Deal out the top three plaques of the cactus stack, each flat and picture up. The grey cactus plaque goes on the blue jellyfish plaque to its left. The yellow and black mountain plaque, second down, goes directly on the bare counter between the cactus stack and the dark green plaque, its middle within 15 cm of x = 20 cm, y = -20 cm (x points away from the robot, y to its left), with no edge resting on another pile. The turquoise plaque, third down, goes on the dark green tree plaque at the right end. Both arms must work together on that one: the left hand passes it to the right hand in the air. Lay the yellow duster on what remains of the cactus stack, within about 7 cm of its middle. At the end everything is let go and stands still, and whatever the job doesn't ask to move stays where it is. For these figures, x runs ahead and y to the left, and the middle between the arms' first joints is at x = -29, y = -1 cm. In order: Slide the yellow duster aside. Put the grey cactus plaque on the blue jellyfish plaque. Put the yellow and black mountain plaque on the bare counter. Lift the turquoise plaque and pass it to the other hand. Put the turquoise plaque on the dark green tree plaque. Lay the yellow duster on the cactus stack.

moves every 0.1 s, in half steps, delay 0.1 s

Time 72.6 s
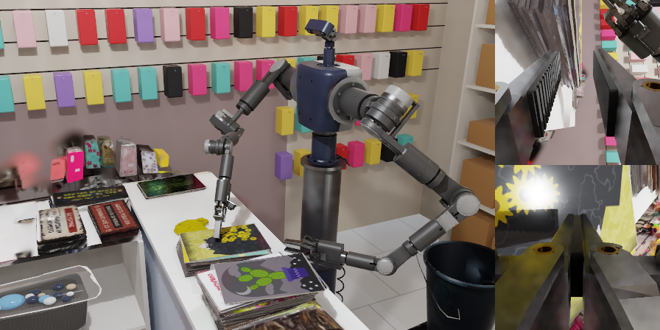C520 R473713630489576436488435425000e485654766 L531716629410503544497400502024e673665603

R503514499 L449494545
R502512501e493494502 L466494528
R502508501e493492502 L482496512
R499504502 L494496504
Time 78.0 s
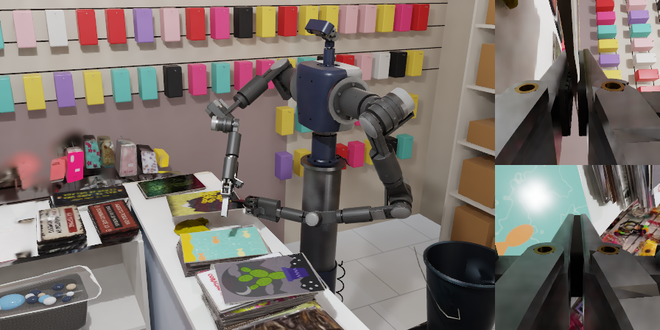C520 R480691631490576436488435424000e478644764 L481710708410501544499400501003e635690654

L425510606501500498497e417494577
L417520599e404496555
L412530588501504496497
L407538580500504496497
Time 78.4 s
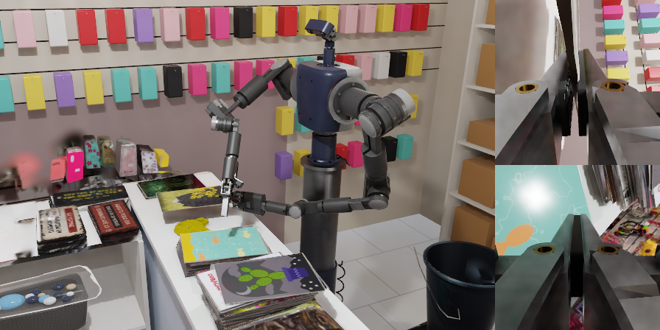C520 R480691631490576436488435424000e478644764 L465716729411504545497400501003e617689665

L424528563499506497497
L436526555e382502461
L461520530497504492497e434500477
L486516509492502486497
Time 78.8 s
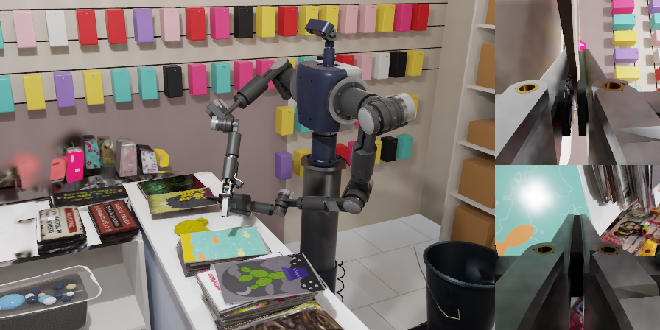C520 R480691631490576436488435424000e478644764 L453722739412507547494400504003e599691661

L496504500495500490514
L496494499499498491509
L494494498495498485507
L494500500491498473510
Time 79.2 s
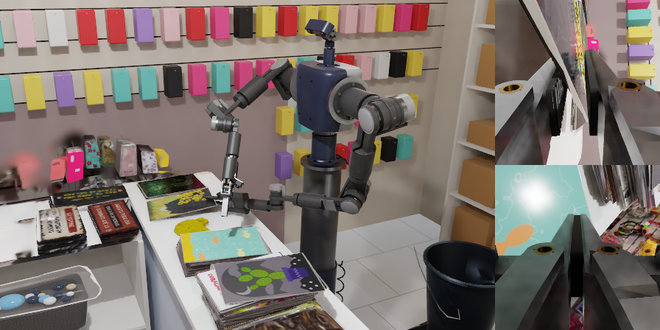C520 R480691631490576436488435424000e478644764 L453723739412513546488401506012e592690656

L494514504479502460510e329474342
L506534507473506453512e339460374
L517548506469510452506e362454413
L532540500479510466500e431474446
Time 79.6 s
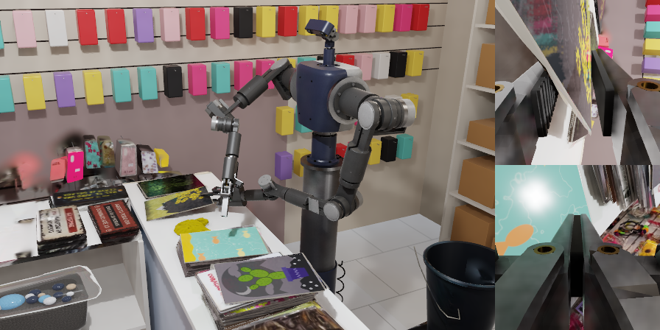C520 R480691631490576436488435424000e478644764 L451725739416535542469406514024e578689641

L534514490491506486500e497500473
L536504479
L543504478
L545502477501500503500e568526490
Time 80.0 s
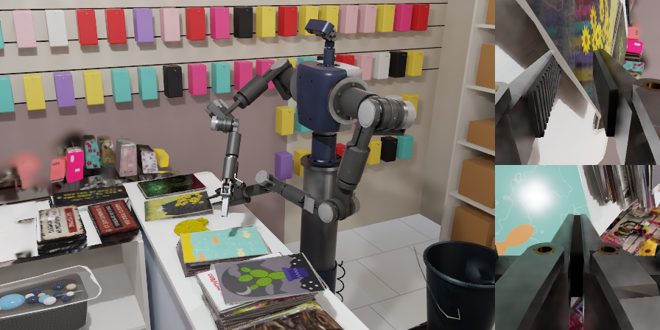C520 R480691631490576436488435424000e478644764 L458725735419541542464409519024e576689635

L545496479e580528499
L529502485
L510504495
hold
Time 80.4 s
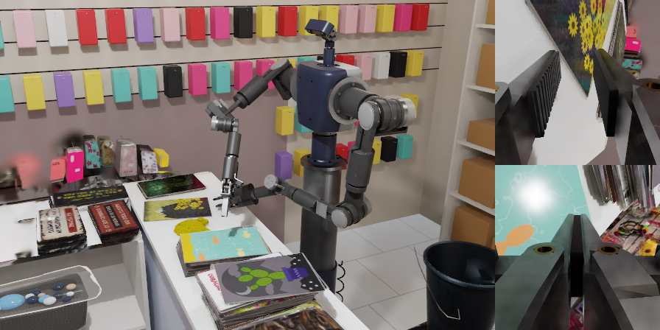C520 R480691631490576436488435424000e478644764 L464725733419540543465408519024e587692634

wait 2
L514488492508500514500
L527478485514498525500
L569486449517496528500e670522525
L595480421519494533500e713506548
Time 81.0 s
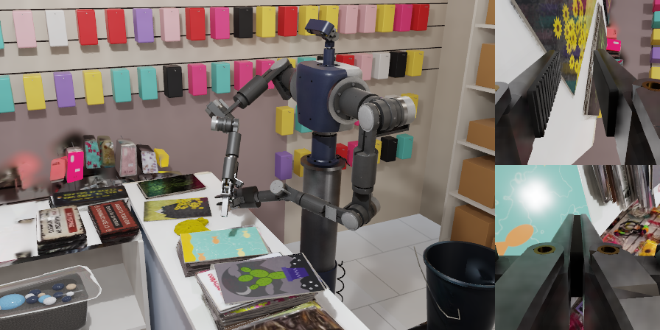C520 R480691631490576436488435424000e478644764 L469718729414520546483402511024e603694635

L604502396512494518500
L603512394505496504500
Re490490503 L595502391502496505500e628472468
Re490488503 L597504392502496505500
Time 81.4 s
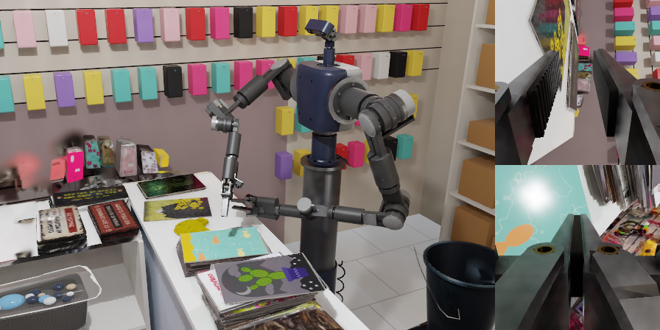C520 R480691631490576436488435425000e478643764 L489716708410508544493400504024e636692635

L596504389503496503500
L594504388503496503500
R487528501 L589504386501494503500
R469556503 L582506382501492503500
